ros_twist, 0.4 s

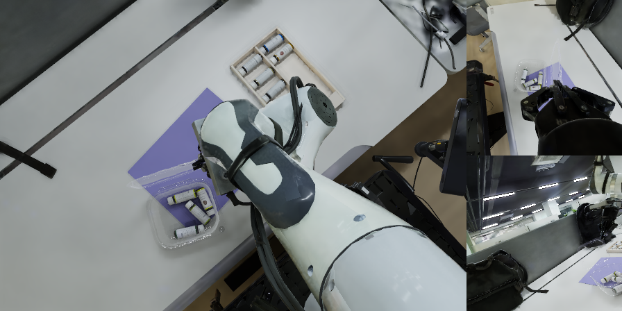R 468 5 208, 26 59 -77, 93 -36 3, 0. Camera 361 1 1001, 9 -8 -99, -66 -75 0

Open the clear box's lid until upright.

twist: {linear: {x: -0.001, y: 0.001, z: 0.001}, angular: {x: 0.00, y: 0.00, z: 0.00}}
gripper: {position: 0.000}
